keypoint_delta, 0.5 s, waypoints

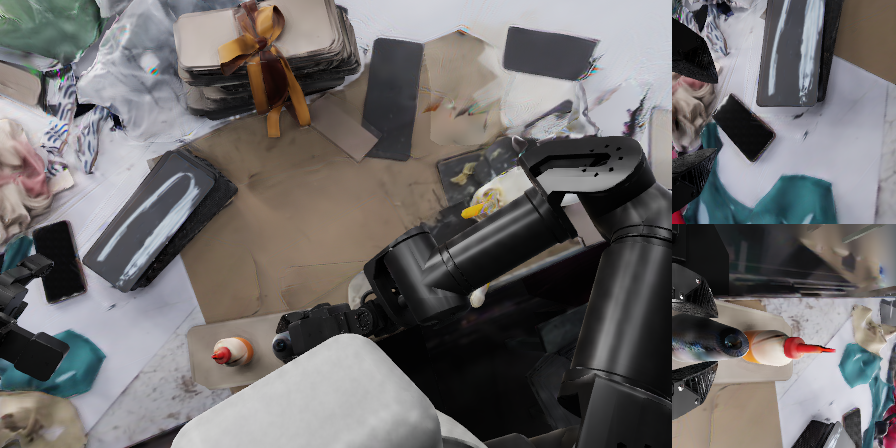R -95 924 -13, -67 72 -18, -26 0 97, 44. L -495 817 85, -14 95 29, -55 18 -82, 65. Camera 1023, 0 97 23, 100 0 0

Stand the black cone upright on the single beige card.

R500526500489499543511499458 L500500500502499504497501496
